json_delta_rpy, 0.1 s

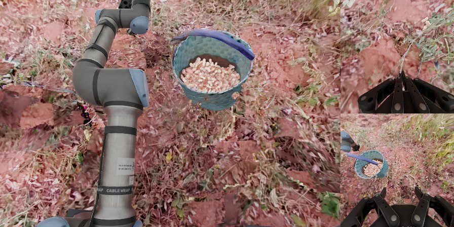R 373 -360 485, 51 2 -86, 2 -100 -1, 88. L 971 301 62, 25 33 -91, 86 -50 5, 5. Camera 75 6 813, 47 6 -88, 8 -100 -3

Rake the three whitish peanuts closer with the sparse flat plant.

{"left": {"position": {"x": -5.1, "y": -2.3, "z": 0.1}, "rotation": {"roll": -0.8, "pitch": 0.4, "yaw": 2.4}, "grip": 0.00}}
